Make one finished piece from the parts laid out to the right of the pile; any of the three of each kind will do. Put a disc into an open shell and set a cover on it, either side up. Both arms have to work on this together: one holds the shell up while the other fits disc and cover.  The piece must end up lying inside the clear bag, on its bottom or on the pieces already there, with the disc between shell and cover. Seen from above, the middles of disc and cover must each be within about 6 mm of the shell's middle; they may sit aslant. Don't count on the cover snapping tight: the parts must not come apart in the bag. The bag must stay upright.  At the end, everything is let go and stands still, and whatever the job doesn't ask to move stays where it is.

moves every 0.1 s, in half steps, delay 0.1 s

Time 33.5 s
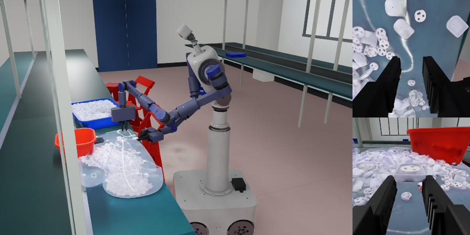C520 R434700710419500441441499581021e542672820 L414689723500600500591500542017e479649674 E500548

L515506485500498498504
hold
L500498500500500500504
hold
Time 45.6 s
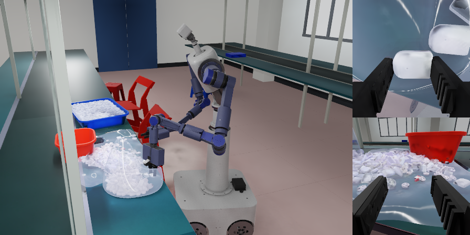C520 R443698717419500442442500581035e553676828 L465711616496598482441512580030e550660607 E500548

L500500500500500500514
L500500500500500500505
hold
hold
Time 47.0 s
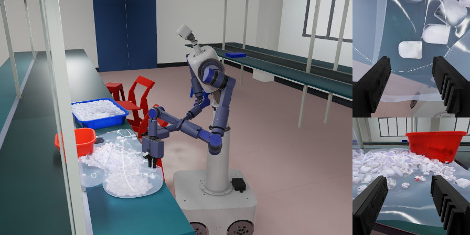C520 R443698717419500442442500581035e553676828 L465699618497598482441513580036e545659607 E500548

L513448519
L511468515
L506480508
L504490502e499484488
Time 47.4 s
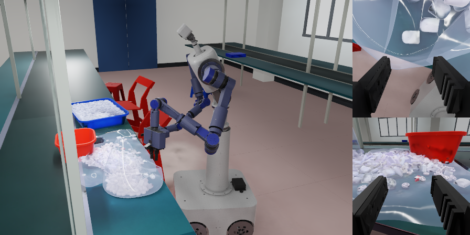C520 R443698717419500442442500581035e553676828 L467690621496598482441513580036e542658606 E500548

L500498502e501486488
L500500498
hold
hold
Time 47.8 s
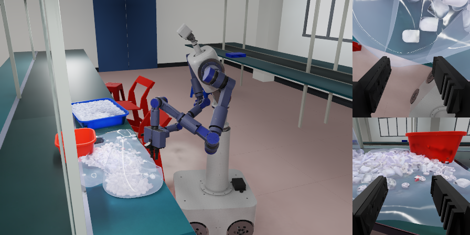C520 R443698717419500442442500581035e553676828 L468689621496598482441513580036e542656605 E500548

hold
hold
hold
hold
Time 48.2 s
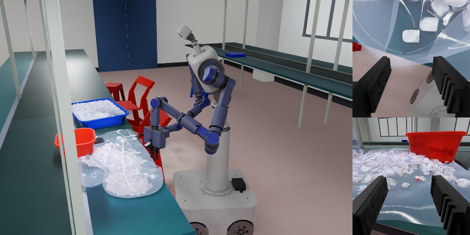C520 R443698717419500442442500581035e553676828 L468689621496598482441513580036e542656605 E500548

hold
hold
hold
hold
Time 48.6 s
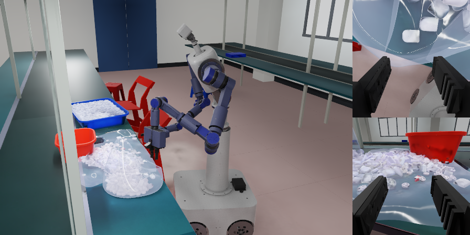C520 R443698717419500442442500581035e553676828 L468689621496598482441513580036e542656605 E500548

hold
hold
hold
hold
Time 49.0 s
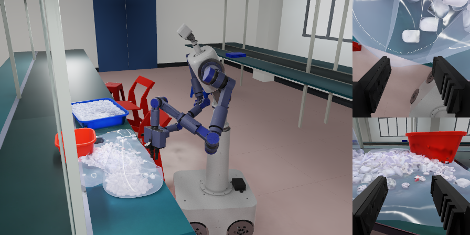C520 R443698717419500442442500581035e553676828 L468689621496598482441513580036e542656605 E500548

done
